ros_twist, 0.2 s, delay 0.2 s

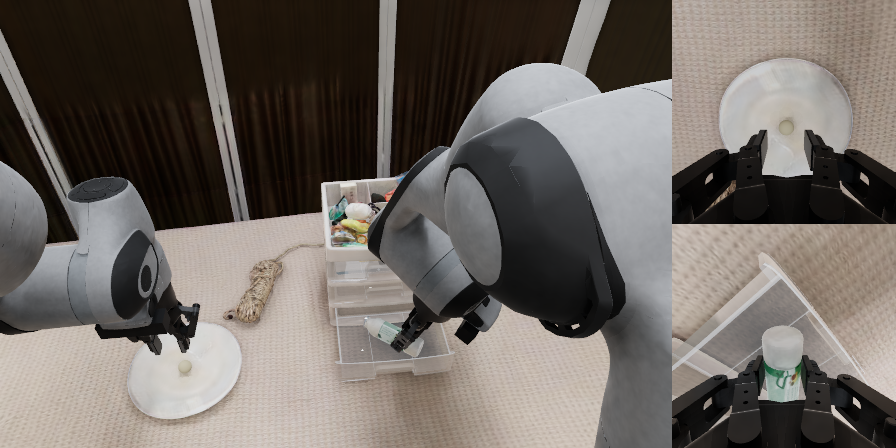R 455 -169 46, 10 35 -93, -77 62 15, 34. L 437 236 115, 0 -1 -100, 1 100 -1, 36. Camera -59 -19 799, 74 -5 -67, -9 -100 -3

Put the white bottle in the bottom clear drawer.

right_twist: {linear: {x: 0.001, y: 0.000, z: 0.002}, angular: {x: 0.00, y: 0.01, z: 0.01}}
right_gripper: {position: 0.047}
left_twist: {linear: {x: -0.075, y: -0.210, z: -0.018}, angular: {x: 0.02, y: -0.27, z: -0.01}}
left_gripper: {position: 0.036}
